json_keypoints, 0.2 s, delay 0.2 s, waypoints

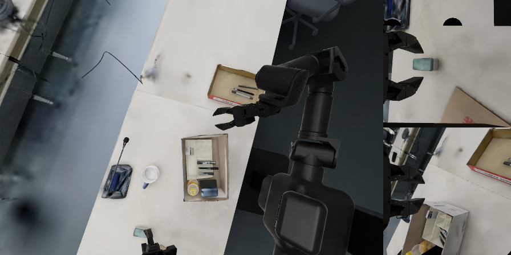R 369 -289 329, 53 12 -84, -47 87 -17, 41. L 577 427 64, 50 6 -87, -12 99 0, 67. Camera 455 -139 1056, 2 -12 -99, -97 -25 1
{"right": {"points": [305.0, -303.7, 429.5, 383.3, -315.2, 334.3, 354.9, -262.4, 324.0]}, "left": {"points": [517.5, 419.7, 167.6, 571.8, 470.0, 63.7, 582.2, 383.9, 63.7]}}

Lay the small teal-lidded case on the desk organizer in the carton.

{"right": {"points": [305.1, -304.7, 429.4, 383.8, -316.0, 334.2, 354.5, -262.0, 323.9]}, "left": {"points": [526.5, 419.0, 151.0, 580.7, 469.1, 47.0, 591.2, 383.5, 47.0]}}
